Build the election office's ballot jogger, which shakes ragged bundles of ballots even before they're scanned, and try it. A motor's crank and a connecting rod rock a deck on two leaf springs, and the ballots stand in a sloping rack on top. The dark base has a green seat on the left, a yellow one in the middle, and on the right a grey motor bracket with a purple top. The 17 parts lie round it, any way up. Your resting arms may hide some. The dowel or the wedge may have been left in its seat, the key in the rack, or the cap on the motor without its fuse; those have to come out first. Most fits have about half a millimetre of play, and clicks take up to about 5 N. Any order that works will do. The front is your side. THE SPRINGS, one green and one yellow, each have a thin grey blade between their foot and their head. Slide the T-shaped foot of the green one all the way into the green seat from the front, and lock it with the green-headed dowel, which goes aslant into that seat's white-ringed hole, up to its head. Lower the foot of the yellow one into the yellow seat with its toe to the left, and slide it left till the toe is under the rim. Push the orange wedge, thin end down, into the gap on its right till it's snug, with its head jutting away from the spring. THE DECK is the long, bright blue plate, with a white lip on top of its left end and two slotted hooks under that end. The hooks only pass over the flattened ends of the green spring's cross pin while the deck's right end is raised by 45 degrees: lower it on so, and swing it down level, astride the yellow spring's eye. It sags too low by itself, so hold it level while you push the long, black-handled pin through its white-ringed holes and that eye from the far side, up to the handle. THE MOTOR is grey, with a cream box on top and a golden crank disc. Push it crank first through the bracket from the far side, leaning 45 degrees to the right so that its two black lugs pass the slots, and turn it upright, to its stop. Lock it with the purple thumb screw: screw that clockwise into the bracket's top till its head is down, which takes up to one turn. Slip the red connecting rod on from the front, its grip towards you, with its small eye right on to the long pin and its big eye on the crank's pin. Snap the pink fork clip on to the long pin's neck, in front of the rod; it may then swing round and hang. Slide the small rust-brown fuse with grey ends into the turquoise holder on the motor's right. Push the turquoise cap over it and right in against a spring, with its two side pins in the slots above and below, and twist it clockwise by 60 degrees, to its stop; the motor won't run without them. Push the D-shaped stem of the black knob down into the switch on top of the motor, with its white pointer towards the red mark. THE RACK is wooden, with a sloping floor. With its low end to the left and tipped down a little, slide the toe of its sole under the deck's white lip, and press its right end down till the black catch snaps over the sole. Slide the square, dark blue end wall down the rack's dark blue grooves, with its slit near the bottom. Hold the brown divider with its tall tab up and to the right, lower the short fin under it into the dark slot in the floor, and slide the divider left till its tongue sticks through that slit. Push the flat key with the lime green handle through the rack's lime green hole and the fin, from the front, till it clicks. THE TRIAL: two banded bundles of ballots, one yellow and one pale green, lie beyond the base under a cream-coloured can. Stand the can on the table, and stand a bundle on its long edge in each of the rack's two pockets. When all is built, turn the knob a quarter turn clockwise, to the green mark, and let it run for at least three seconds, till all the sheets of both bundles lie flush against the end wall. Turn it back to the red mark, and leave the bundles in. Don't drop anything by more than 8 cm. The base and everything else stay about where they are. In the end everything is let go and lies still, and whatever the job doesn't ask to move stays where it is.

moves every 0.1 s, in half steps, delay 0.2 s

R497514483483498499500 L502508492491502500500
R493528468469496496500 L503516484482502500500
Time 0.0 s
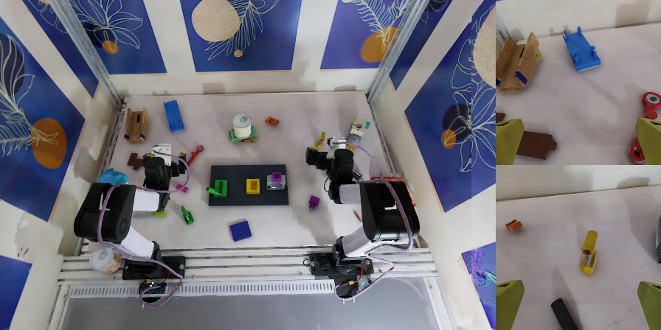C560 R566716392496539592600510501093 L418714388491535593599513505093

R489502453458492495500 L506522478475502501500
R486460447457490493500 L507516477473504501500
R478426443460486490500 L513484468467506500500
R470426433459482489500 L521452461463510498500
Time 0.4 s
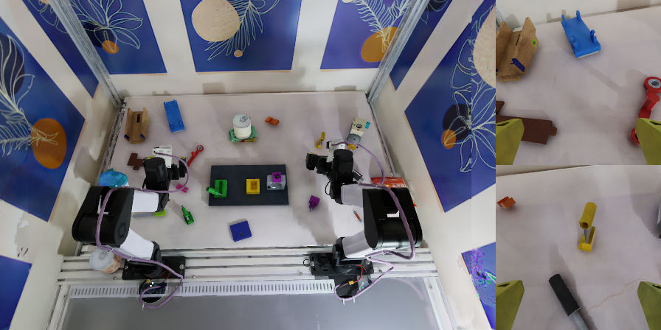C560 R566719387496553585600509499093 L418718385490544589599514504093

R465456415450480489500 L530422455462514495500
R468476405444478487500 L538424443459518494500
R469478401442478486500 L541456427447520495500
R471470402445478485500 L541476418441520494500
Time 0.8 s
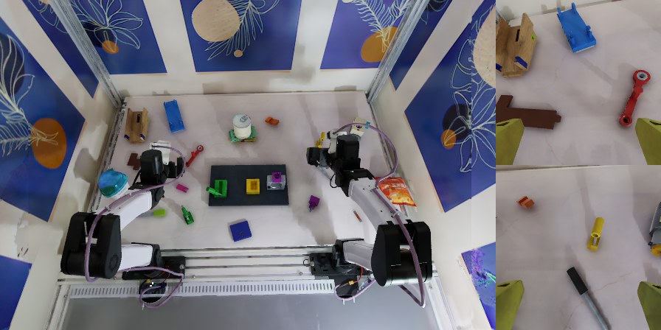C560 R563704381493564577600506505093 L420708381493555583599514499093

R470462406450476485500 L543480414440520496500
R472460405450476485500 L542472411443518495500
R474462415454478485500 L541462413445518494500
R476464424459480485500 L539456414446516492500
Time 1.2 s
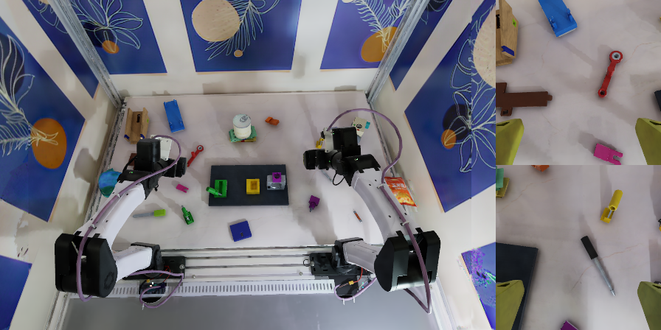C560 R557698370489580560599503514093 L425702373501573568599510487093

R478474448470484488500 L538458425450514494500
R484474468482488491500 L537464431452512495500
R494484480490492493500 L529478449464508496500
R500488487494494493500 L519484465478506496500
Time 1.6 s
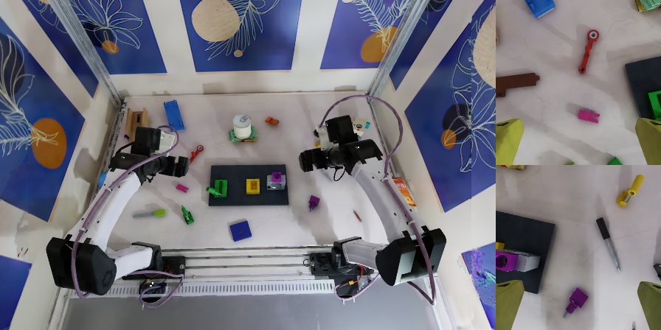C560 R552691363487588546597502523093 L431693366508585552597504478093

R502492487494496493500 L513486477486502496500
R501492489496496494500 L513482491493502497500
R501490494498496495500 L515476501
R501490494498496495500 L515478501
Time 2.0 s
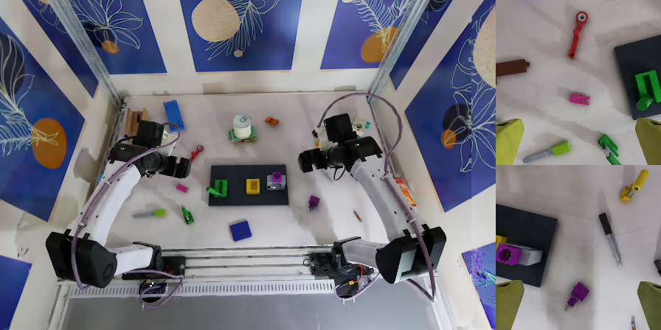C560 R552691362488589544597502524093 L433692361510590542597501475093

R500490496 L512482497
R502496496 L509486495
R502500496 L509486495
L508486497
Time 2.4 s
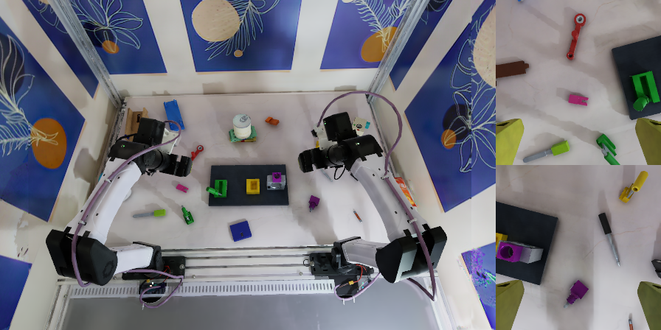C560 R552689362488589543597500526093 L434691362510590542597501475093

L508486497
L508488497
L506494496
L504500497
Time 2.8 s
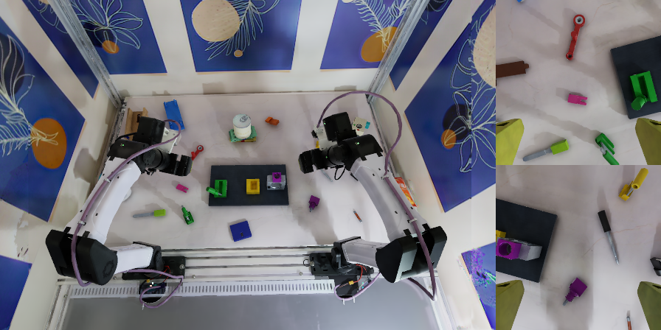C560 R552689361489590542597499526093 L434689362511590542597500475093

hold
hold
hold
hold
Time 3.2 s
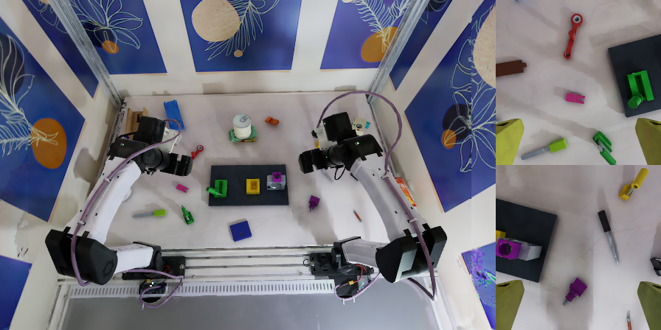C560 R552689361489590542597499526093 L435689361511591541597500475093

R488498521507500503500 L504500502504512495500
R475496539514500504500 L508502502506522492500
R456496561519498507500 L509506500509532491500
R441496578523498509500 L505512498511538490500
R439494582524500509500 L504514495514540489500
R434494584526500510500 L504514495519540489500
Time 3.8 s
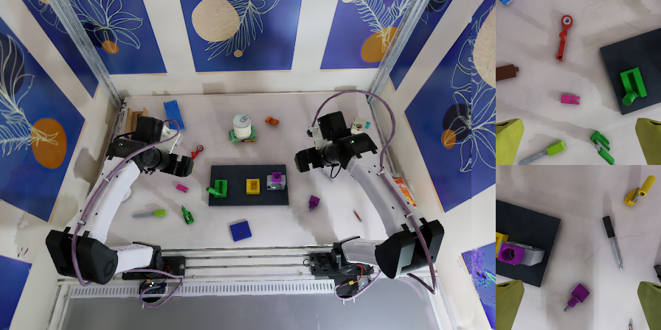C560 R548691364488590543596499529093 L436689361518590539594495467093

R432492583525498512500 L504510495523540489500
R427494585525498512500 L504512497525542490500
R426494586524498514500 L502512496528540489500
R424496586524498514500 L501512498529540490500
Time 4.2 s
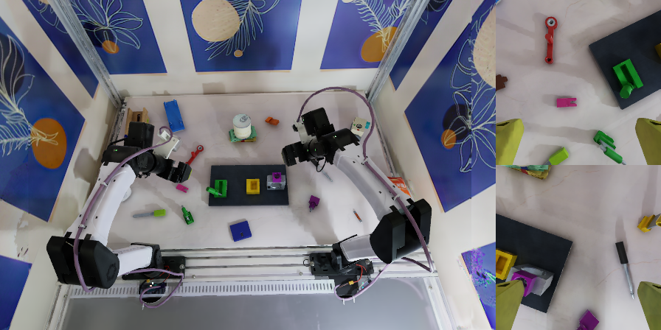C560 R538694373484587547594498534093 L436692359530587539588491453093

R426494582524498514500 L502512496529538490500
R424494581524496514500 L502510496531536490500
R423494583524496514500 L502512496534536489500
R424496581522496515500 L501512494533534491500
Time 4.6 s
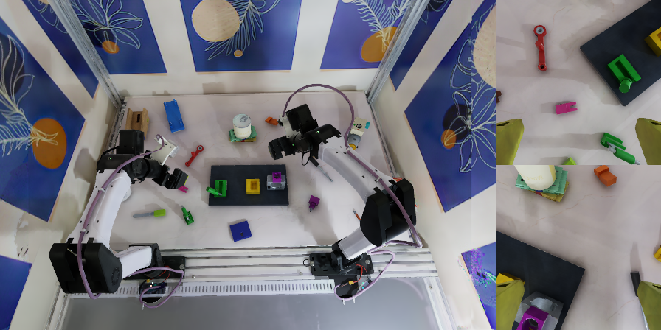C560 R527697383480584551592498539093 L435695358540582540580491440093

R424496581522496515500 L501512494533530491500
R424496581522496515500 L501512494532526493500
R423496578522494515500 L499512493529524494500
R421498578520494514500 L497512492524516496500
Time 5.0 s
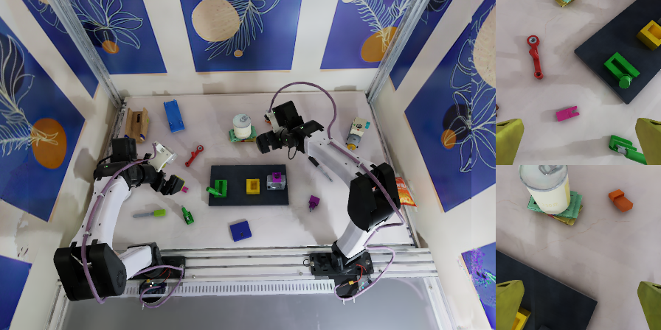C560 R516700393475580555590498543093 L434698357549576543572493431093

R421500578520492514500 L494512493517510497500
R423498574520492514500 L495514491512506497500
R428502568518492513500 L496510494510506498500
R436504560515492511500 L500508496510506498500
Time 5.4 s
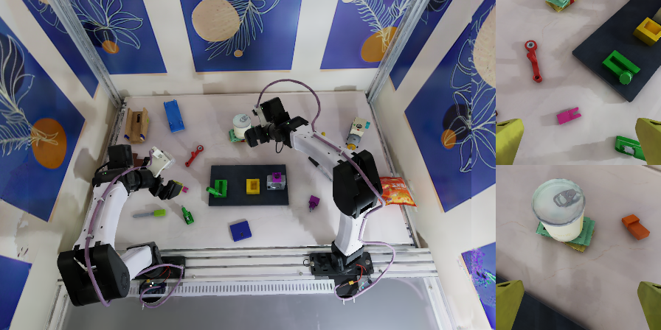C560 R506703402471576558589499546093 L433700356552572545568496427093

R444504553513494510500 L502504496509506500500
R454502545513494510500 L502504496509504500500
R463504536511496510500 L501506494507504499500
R468504531509496509500 L501506494507504499500
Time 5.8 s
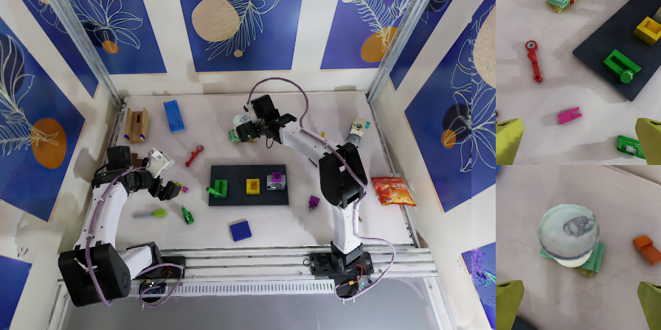C560 R498706410468574560588499548093 L432701355553572546568497427093

R470504530509496509500 L500504496507504499500
R471504528507496508500 L500500500504502500500
R475504526507496508500
R476500522507496508500
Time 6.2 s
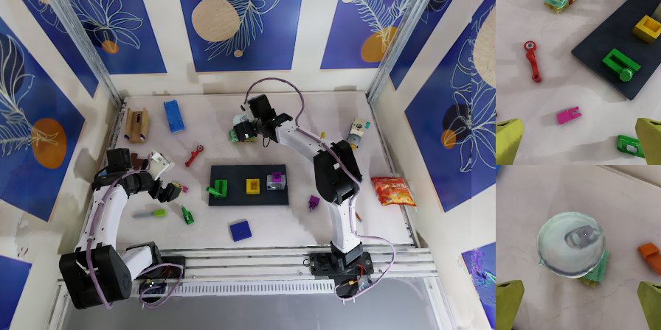C560 R496708413468573560587499549093 L433701355554570547567498426093

R480502519506498507500
R481504522506498507500
R482504520506498507500
R483504516506498507500
